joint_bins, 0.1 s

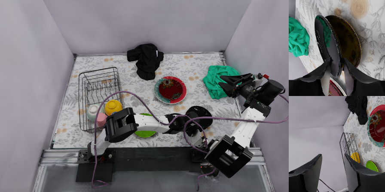R joints -43 60 49 -14 -68 64, 284 -335 308, 88 45 -17, -13 -13 -98, 42. L joints -77 123 85 -4 0 73, 166 -240 70, 18 -72 -67, -44 55 -71, 22. Camera -181 17 960, 51 2 -86, 0 -100 -3

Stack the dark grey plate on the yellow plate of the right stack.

128 128 128 128 128 128 120 128 129 135 122 128 127 91
